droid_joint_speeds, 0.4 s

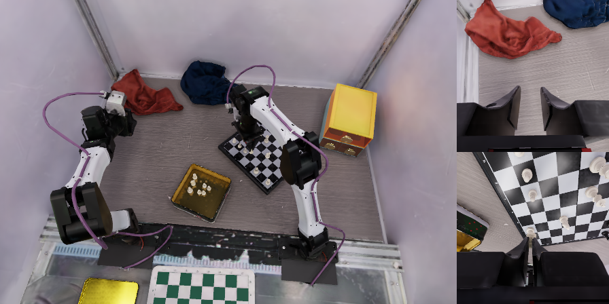R joints 33 126 117 -79 0 2, 335 -84 104, 2 2 -100, 53 -85 0, 7. L joints 18 71 42 3 24 12, 372 362 165, 90 -13 -41, -15 -99 0, 32. Camera -195 -34 991, 49 3 -87, 8 -100 1

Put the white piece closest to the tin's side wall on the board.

[-0.03, 0.01, -0.31, 0.31, 0.01, 0.02, 1.00, 0.00, 0.00, 0.00, 0.00, 0.00, 0.00, 0.63]
